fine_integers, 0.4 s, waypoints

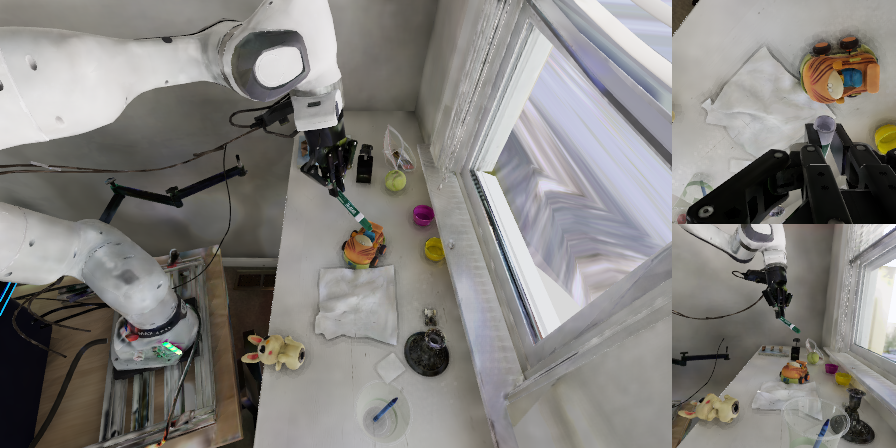R 460 -10 243, 11 -20 -97, 88 47 0, 16. Camera 311 -471 720, 19 60 -77, 95 -31 0
45984,-1004,24323,15140,25193,-1755,1563

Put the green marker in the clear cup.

43012,-18762,25363,16732,28199,1183,3
